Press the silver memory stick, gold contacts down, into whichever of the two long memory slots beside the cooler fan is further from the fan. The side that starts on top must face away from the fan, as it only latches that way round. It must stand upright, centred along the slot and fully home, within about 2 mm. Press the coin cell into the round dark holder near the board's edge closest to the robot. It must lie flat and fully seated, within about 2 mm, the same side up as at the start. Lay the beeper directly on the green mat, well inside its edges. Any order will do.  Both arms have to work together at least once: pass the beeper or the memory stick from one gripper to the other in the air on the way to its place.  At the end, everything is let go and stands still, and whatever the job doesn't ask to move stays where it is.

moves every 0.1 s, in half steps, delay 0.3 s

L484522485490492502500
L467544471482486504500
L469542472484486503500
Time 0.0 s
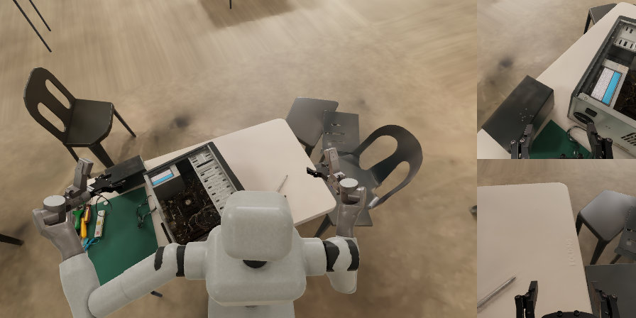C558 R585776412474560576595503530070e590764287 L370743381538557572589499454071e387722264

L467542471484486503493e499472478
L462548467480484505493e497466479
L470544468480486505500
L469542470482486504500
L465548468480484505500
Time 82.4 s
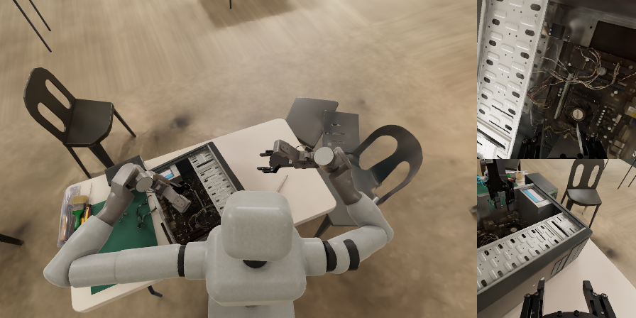C558 R517728390418550528520481596050e618737322 L442755366540591513440536429045e377697285

hold
hold
hold
hold
hold
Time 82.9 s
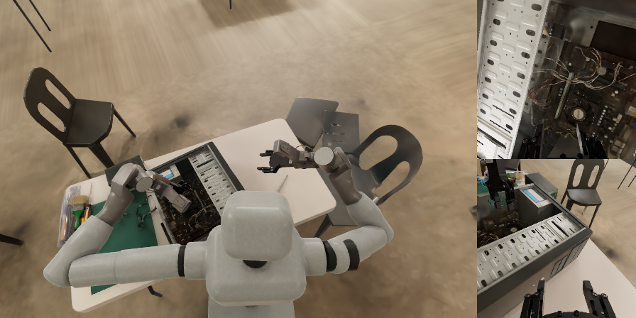C558 R517728390418550528520481596050e618737322 L442755367540591513440537429045e377697285

hold
hold
hold
hold
hold
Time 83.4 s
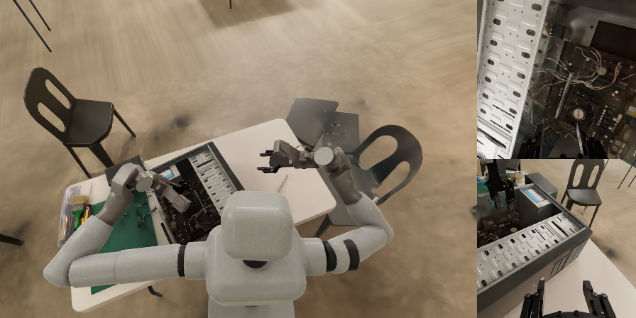C558 R517728390418550528520481596050e618737322 L442755367540591513440537429045e377697285

done
